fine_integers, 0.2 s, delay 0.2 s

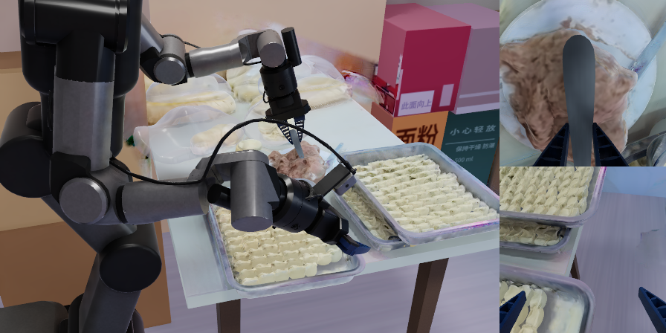R 427 -319 153, 77 21 -60, 23 -97 -5, 101. L 498 175 108, 26 -2 -96, 95 -17 26, 19. Camera 27 -1058 769, 23 84 -50, 96 -26 0
42701,-31895,15285,-26690,-2780,-13281,10100,49798,17453,10788,22479,18950,2814,1945

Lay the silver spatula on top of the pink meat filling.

42701,-31895,15285,-26690,-2780,-13281,10100,51859,16505,9861,22510,18933,2776,1434
